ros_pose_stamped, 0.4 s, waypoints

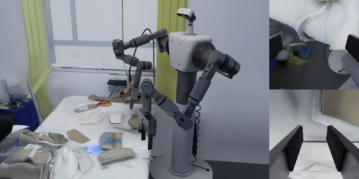R 386 -103 75, 19 -5 -98, 34 94 1, 32. L 479 422 87, -1 1 -100, -3 -100 -1, 94. Camera 978 1620 872, -32 -88 -34, -94 34 0
right_pose: {position: {x: 0.3861, y: -0.1031, z: 0.0745}, orientation: {x: 0.174, y: 0.980, z: -0.010, w: 0.097}}
right_gripper: {position: 0.0323}
left_pose: {position: {x: 0.4788, y: 0.4222, z: 0.0874}, orientation: {x: -1.000, y: 0.013, z: 0.004, w: 0.004}}
left_gripper: {position: 0.0936}

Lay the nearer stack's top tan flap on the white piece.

right_pose: {position: {x: 0.3486, y: -0.0661, z: 0.0849}, orientation: {x: 0.160, y: 0.983, z: -0.015, w: 0.089}}
left_pose: {position: {x: 0.4773, y: 0.4222, z: 0.0859}, orientation: {x: -1.000, y: 0.013, z: 0.005, w: 0.004}}
